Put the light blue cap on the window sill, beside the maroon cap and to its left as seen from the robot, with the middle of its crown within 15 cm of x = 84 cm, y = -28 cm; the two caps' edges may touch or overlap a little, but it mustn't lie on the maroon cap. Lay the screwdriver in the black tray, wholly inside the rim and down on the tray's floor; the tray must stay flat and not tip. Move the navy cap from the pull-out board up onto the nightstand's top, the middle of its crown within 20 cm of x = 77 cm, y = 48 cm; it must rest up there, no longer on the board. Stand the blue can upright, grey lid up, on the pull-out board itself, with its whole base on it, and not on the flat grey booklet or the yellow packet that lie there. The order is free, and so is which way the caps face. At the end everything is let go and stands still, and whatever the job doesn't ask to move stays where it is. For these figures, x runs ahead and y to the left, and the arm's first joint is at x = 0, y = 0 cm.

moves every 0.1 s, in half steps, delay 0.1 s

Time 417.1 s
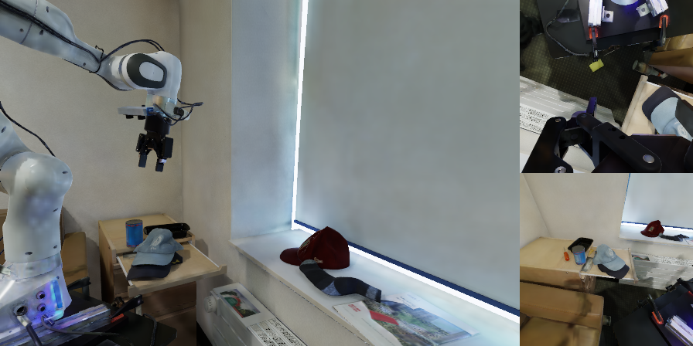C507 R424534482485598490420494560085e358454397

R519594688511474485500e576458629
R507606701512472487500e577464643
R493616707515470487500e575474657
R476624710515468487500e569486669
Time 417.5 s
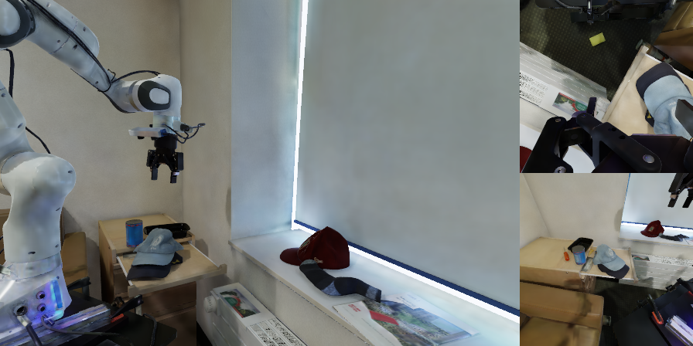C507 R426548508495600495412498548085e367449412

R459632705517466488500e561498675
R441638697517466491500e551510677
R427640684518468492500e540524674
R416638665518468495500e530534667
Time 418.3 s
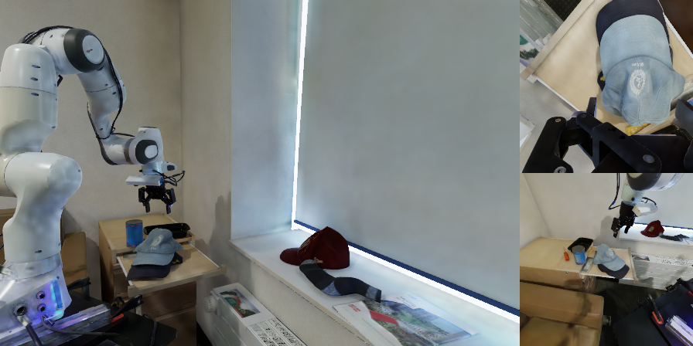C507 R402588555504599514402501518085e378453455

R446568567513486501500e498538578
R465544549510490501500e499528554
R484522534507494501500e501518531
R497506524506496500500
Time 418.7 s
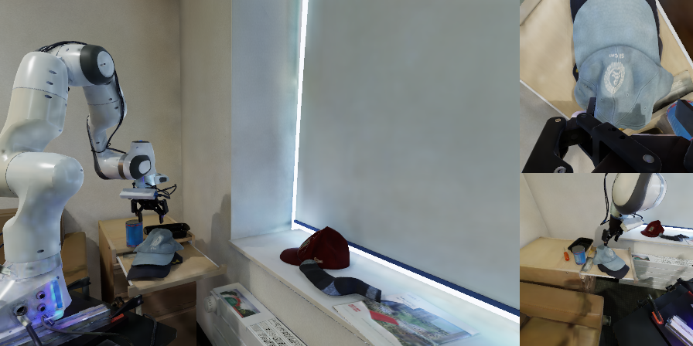C507 R393599563503598518401501511085e377458466

R502496521
R502494518
R502496516
R500496514
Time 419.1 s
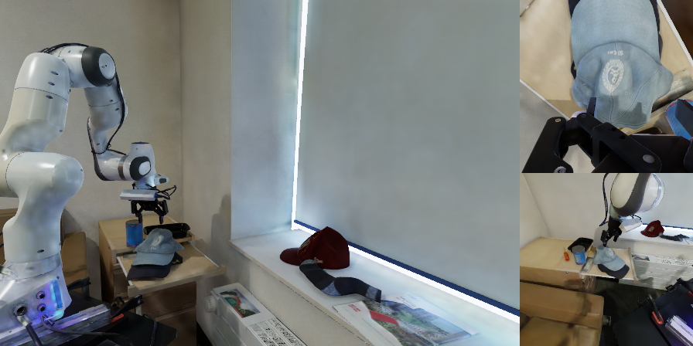C507 R393599564503598519401501510085e377458467

R500498511
R500500508
R499502504
hold
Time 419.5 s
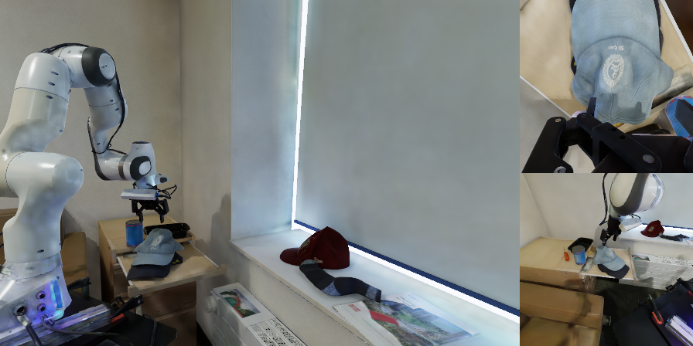C507 R393599565503598521400500510085e377458467

hold
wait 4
R512524511
R523550522
R523548522
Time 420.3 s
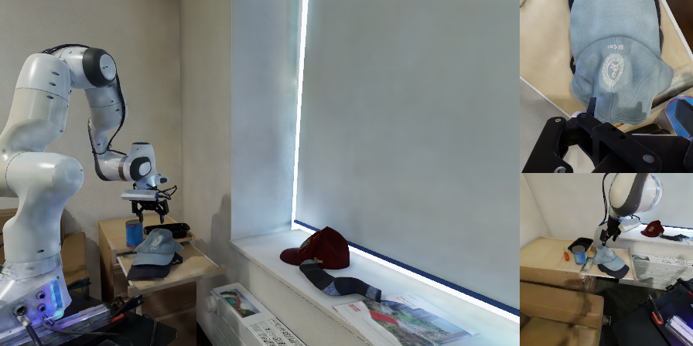C507 R393600566502598521400500510085e378459469

R526560522500502500500
R525560523
R522558523
R516542518
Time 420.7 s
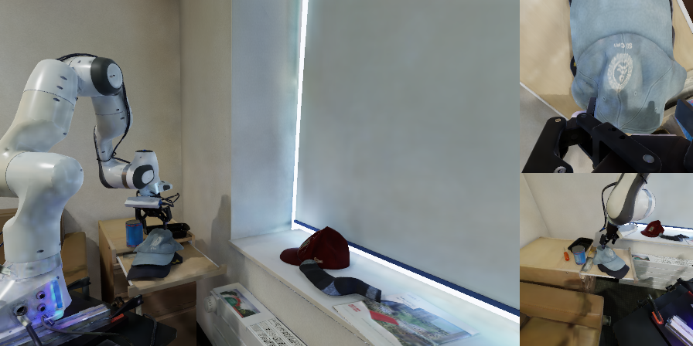C507 R396608569503598521401500510085e379464475

R513536515
R509530511
R507526510
R506524508
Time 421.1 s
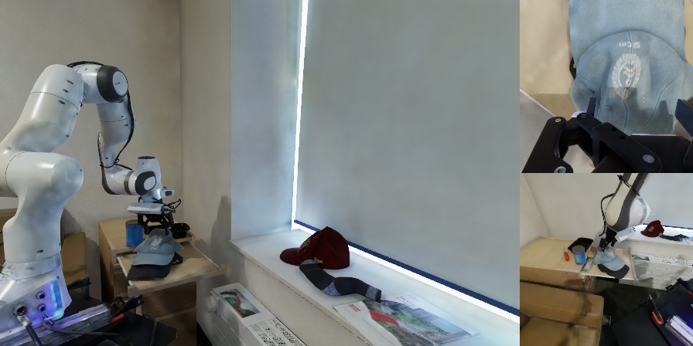C507 R397614570503598521401501511085e380468480

R506522508
R506522508
R506520508
R504520507
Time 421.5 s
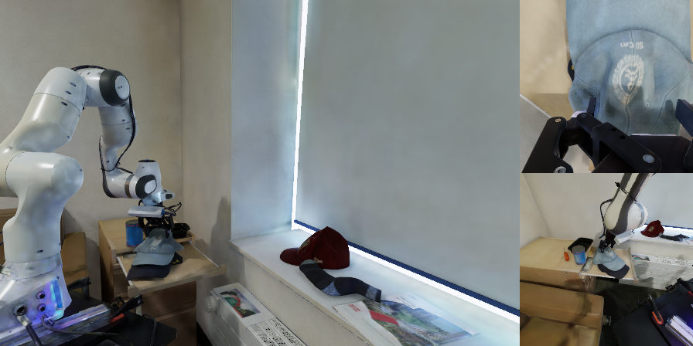C507 R397617571503598521401501511085e381470482

R506514505
R504508504
R506504503
R504502501500500500460
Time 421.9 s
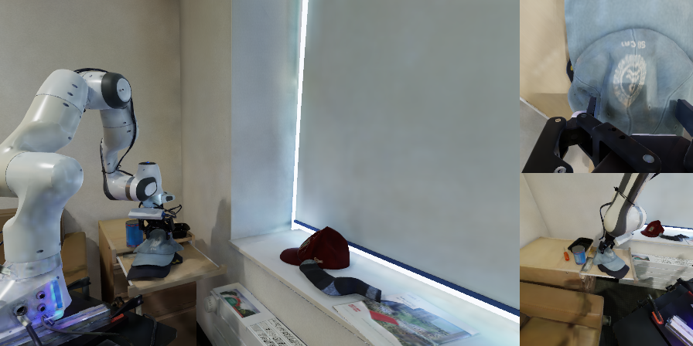C507 R397619572503598521401501511085e381472484

R504500501500500500460
R503500500499500501460
R504502498499500501460
R504502498499500501460
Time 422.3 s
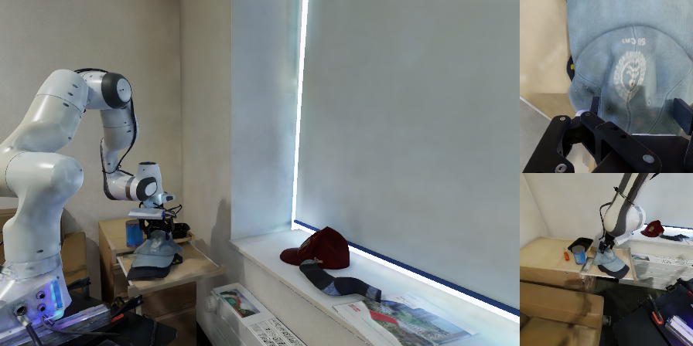C507 R397619572503598521401501511079e381472484

R501502499500500500460
hold
hold
hold
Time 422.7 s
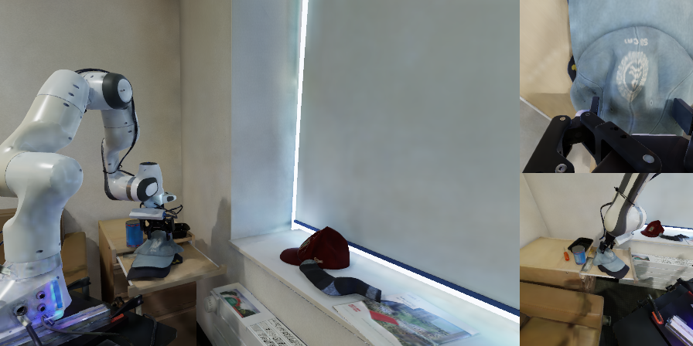C507 R398619572503598521401500511079e382472484

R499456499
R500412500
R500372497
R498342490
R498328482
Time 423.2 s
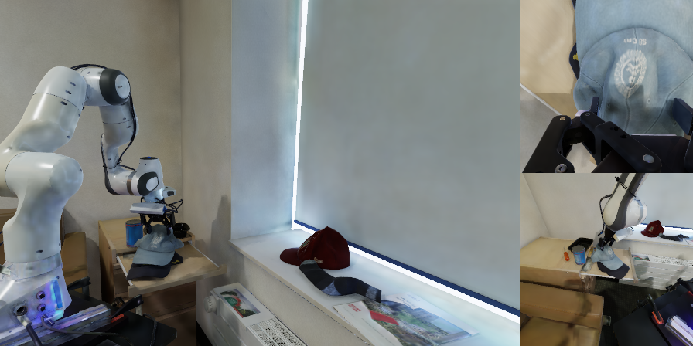C507 R398611575502597522401500511075e381468480

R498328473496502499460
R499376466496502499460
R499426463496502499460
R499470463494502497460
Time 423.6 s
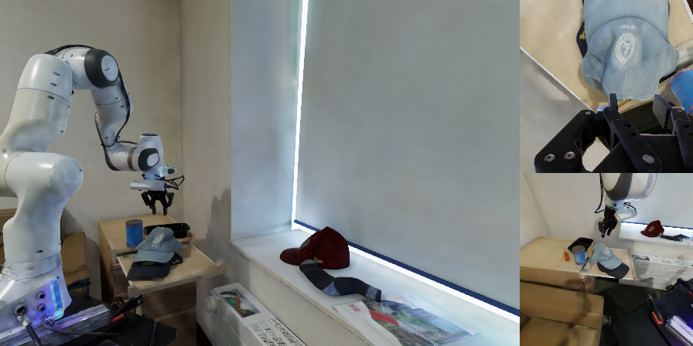C507 R398589576502597523401499510039e379459468

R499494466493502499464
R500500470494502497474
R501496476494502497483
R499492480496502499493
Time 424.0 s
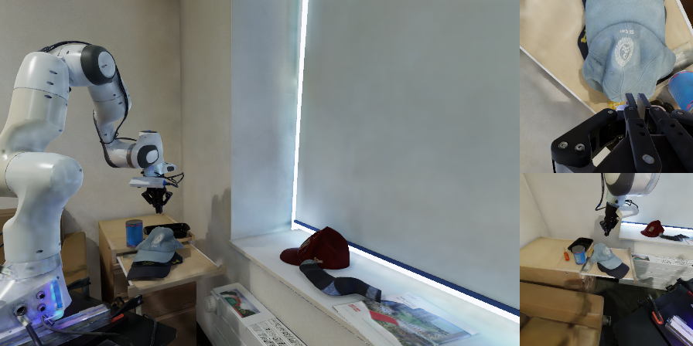C507 R398588574502598522401500510003e378458466

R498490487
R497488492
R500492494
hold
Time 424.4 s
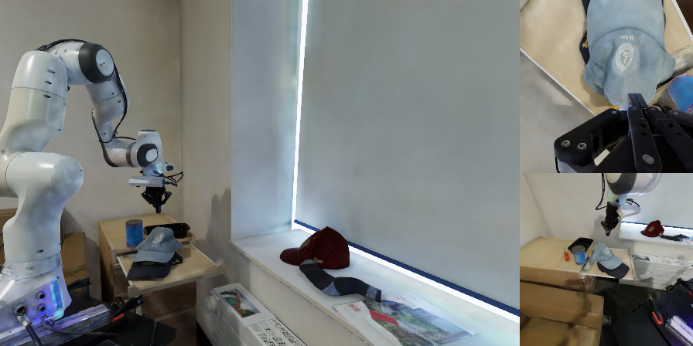C507 R398587572502598520401500511000e378457464

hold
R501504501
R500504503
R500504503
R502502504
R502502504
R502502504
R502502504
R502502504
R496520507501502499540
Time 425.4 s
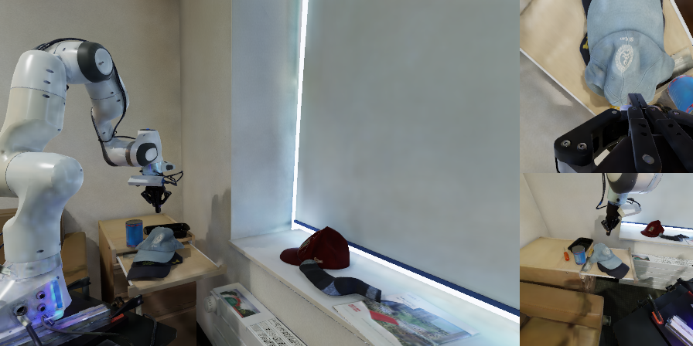C507 R398586571502598520401500511000e378456464

R493534510501502499540
R491544513501502499540
R493546516503502500540
R498542517503504500540
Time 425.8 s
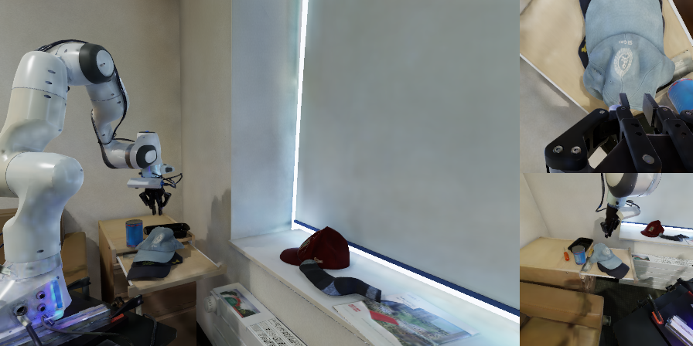C507 R397590571503598519401500512025e378457465

R499534518504504498540
R499528518504504498540
R499524521506502500537
R501522520506502500528
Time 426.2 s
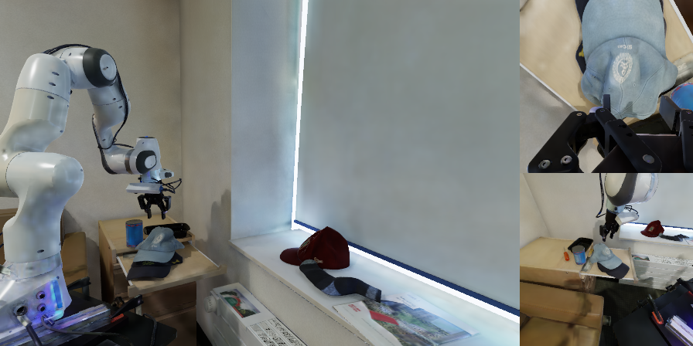C507 R396595571503598518401500513061e378459468

R501522520506502500519
R501518520504502498510
R501512520
R501508520
